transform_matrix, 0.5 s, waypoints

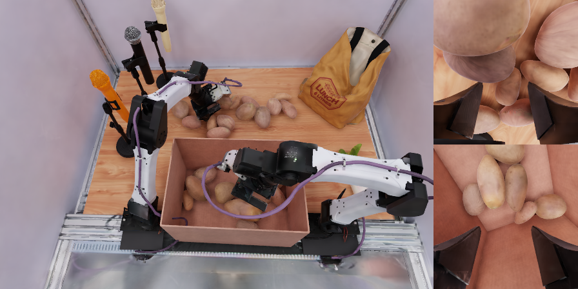R 53 -64 200, 16 30 -94, 91 -40 2, 80. L 451 132 41, 21 -34 -92, -94 -34 -9, 69. Camera -200 15 947, 48 6 -88, 3 -100 -5
right matrix: 0.373 0.915 0.156 0.053 0.866 -0.403 0.296 -0.064 0.333 0.025 -0.943 0.200; gripper: 0.080
left matrix: 0.280 -0.936 0.214 0.451 -0.877 -0.340 -0.339 0.132 0.390 -0.093 -0.916 0.041; gripper: 0.069

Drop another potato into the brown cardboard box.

right matrix: 0.372 0.915 0.154 0.053 0.867 -0.402 0.296 -0.064 0.333 0.023 -0.943 0.200
left matrix: 0.293 -0.938 0.183 0.443 -0.890 -0.338 -0.305 0.141 0.348 -0.074 -0.935 0.028; gripper: 0.068
